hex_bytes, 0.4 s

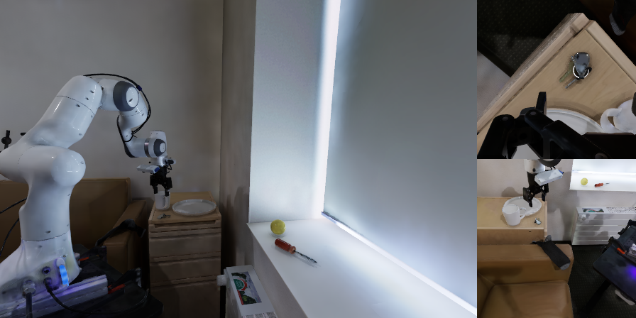R -412 383 1327, 3 100 2, -84 2 55, 88. Camera 553, 0 13 99, 100 -2 0

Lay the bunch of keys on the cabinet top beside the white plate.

8087FD8017FA7F4808000
